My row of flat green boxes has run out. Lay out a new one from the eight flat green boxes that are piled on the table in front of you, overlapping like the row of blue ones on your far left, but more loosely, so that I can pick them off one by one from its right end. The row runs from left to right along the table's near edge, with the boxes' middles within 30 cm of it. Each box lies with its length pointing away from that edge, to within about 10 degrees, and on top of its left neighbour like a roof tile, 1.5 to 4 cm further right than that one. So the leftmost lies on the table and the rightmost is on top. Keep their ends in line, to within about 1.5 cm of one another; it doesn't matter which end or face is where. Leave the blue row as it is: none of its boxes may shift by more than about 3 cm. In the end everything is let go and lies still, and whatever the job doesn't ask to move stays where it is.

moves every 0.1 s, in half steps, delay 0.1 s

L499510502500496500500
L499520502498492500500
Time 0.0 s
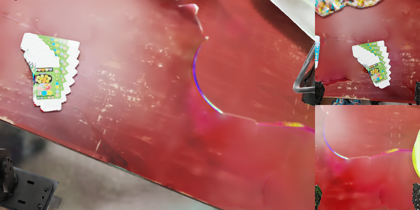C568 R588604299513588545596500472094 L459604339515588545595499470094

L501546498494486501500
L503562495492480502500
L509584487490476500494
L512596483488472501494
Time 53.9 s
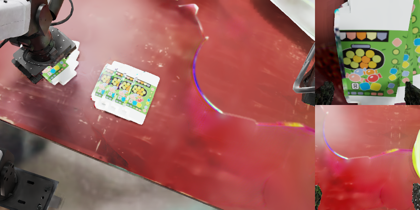C568 R588604299513588545596500472094 L467676337501599510566492574074

hold
L497502503503502503500
L498506507
L498508507
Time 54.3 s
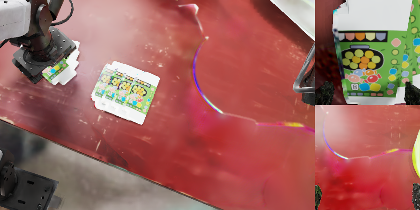C568 R588604299513588545596500472094 L467676337501599511567491574074

L498508507505500503500
L497510505
L498512500
L499508504
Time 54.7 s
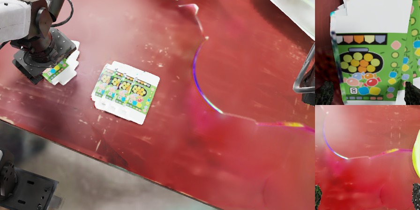C568 R588604299513588545596500472094 L467677338501599512567490574074

L499506502
L499506502
L498506500
L498506499499502502495
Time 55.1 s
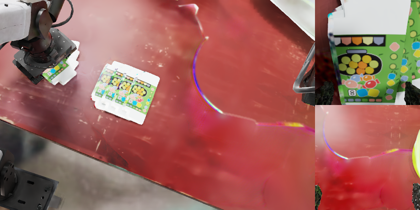C568 R588604299513588545596500472094 L467677338501599513567489574074

L498506499497502503495
L498506499497502503492
L498506499497500503492
L500506498497500503492
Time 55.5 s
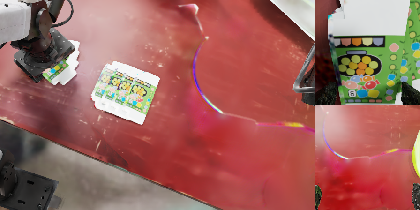C568 R588604299513588545596500472094 L467677338501599514567489573064

L500506498496500501492
L501504498498500500492
L502502500498500500492
L502502500498500500495
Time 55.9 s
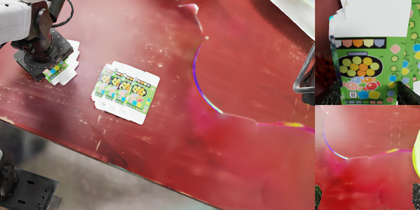C568 R588604299513588545596500472094 L467678338500599513567490573058

L502502500498500500495
L504504501
L504504501
L504504501
L504502501
L504502501
L504502501
L504502501
L504502501
L504502501
L504502501
L504502501
L504502501
L504502501
L501494498
L496486493499500502500
L499482494
L500478498
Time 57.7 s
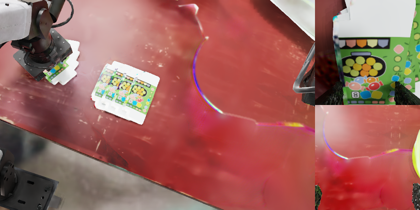C568 R588604299513588545596500472094 L466678338499599513568491573054

L500480498500500500521
L500482498500500500521
L502484501498500500511
L504486501497500503500
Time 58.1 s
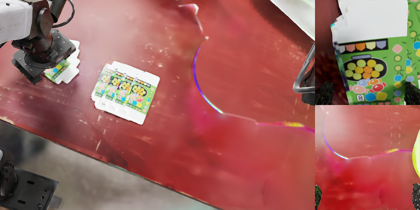C568 R588604299513588545596500472094 L466677338498599512568492573074

L505488503
L502490501
L498488499
L496486499
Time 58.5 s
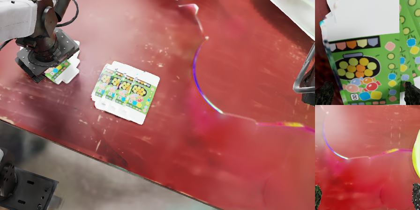C568 R588604299513588545596500472094 L468678339498599511569493572074

L496486499
L496486499
L495486497
L495488497
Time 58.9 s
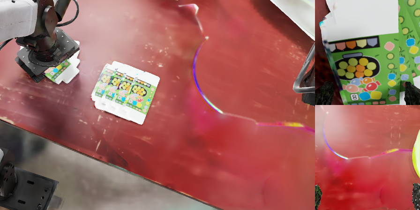C568 R588604299513588545596500472094 L468677339498599511569494572074

L495490497
L498492499
L499492502
L499494504
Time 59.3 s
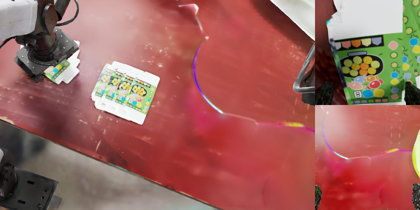C568 R588604299513588545596500472094 L467677338497599510569495573074

L501494504
L501494504
L501494504
L501494504
L500496502
hold
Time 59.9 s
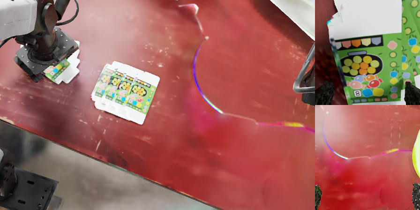C568 R588604299513588545596500472094 L467676338497599510568495573074

hold
hold
hold
L502502501497490497500
L503504503496482493500
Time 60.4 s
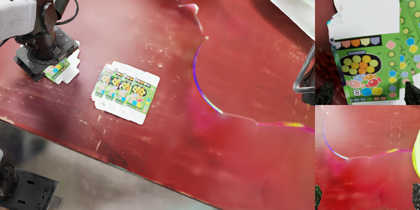C568 R588604299513588545596500472094 L467676338497599511568494573074

L503506503496480493500
L504512501494484493500
L503516497492490494500
L503518497493494496500
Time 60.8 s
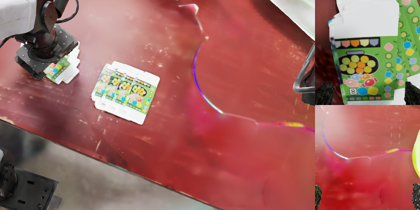C568 R588604299513588545596500472094 L468675339497599512562493578074

L503520497493496496500
L503522495493496496500
L503522495493498496500
L503522495493498496500
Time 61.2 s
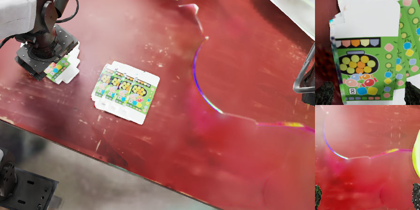C568 R588604299513588545596500472094 L468675339497599512562493578074

L503522495493498496500
L503522495493498496500
L503522495493498496500
L503518497493498496500
L504512499497498495500
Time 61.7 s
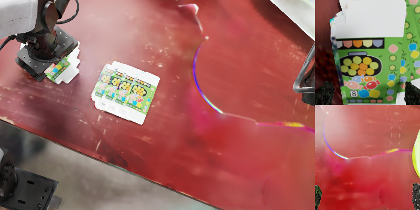C568 R588604299513588545596500472094 L467677338497600509561495579074

L504504501
L505502503
hold
hold
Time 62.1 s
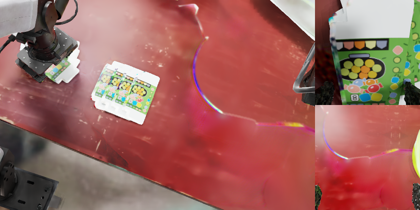C568 R588604299513588545596500472094 L468678338498600508561495579074

hold
hold
L497502497
L497502497
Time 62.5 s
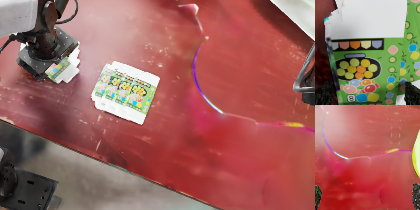C568 R588604299513588545596500472094 L468678339499600509561493579074

L499502496
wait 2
L499502496498500500495
L499502496498500500495
L499502496498500500492
L500500498498500500492
